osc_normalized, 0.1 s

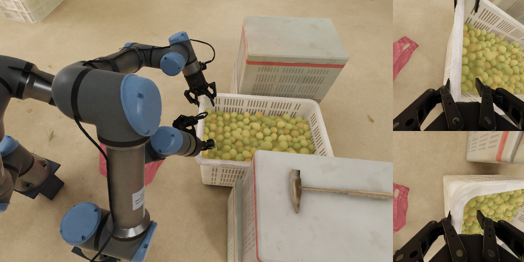R 638 -235 284, -4 -47 -88, 52 -76 38, 57. L 444 -344 289, 55 -6 -84, 51 -76 39, 57. Camera 42 -585 1073, 48 32 -82, 56 -83 0

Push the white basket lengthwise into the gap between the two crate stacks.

[0.003, -0.003, 0.004, 0.000, 0.000, 0.000, -0.29, 0.002, -0.002, 0.006, 0.000, 0.000, 0.000, -0.28]
